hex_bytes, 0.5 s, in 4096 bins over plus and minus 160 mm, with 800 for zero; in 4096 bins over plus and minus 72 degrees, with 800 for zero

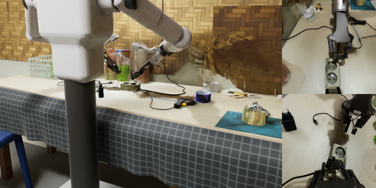R -37 316 1568, -68 68 28, 18 -21 96, 35. L -135 303 1641, 67 71 -24, -35 0 -94, 19. Camera 408, 0 26 97, 100 0 0

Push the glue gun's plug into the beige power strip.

7A69448B979A8E49ADFFF800800800800800800BCF
